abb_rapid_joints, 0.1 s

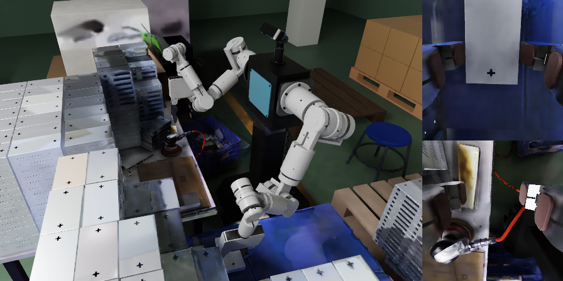R joints 153 -108 -62 -99 120 -141 -142, 359 -438 213, 1 0 -100, -100 2 -1, 101. L joints -112 -84 74 -106 -25 132 96, 409 481 46, -1 -34 -94, -99 12 -4, 84. Camera 779 1245 1228, -28 -78 -56, -94 34 0
T_ROB_R: MoveAbsJ [153.2,-108.2,-62.1,-99.2,120.4,-141.3,-141.6], vmax, fine, tool0;
T_ROB_R: g_MoveTo 101.0;
T_ROB_L: MoveAbsJ [-112.1,-83.9,74.1,-105.7,-25.2,132.3,96.0], vmax, fine, tool0;
T_ROB_L: g_MoveTo 84.2;

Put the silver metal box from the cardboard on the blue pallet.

T_ROB_R: MoveAbsJ [153.1,-108.5,-62.1,-98.9,120.6,-141.0,-141.0], vmax, fine, tool0;
T_ROB_L: MoveAbsJ [-112.1,-83.9,74.0,-105.7,-25.1,132.3,96.1], vmax, fine, tool0;
T_ROB_L: g_MoveTo 75.1;
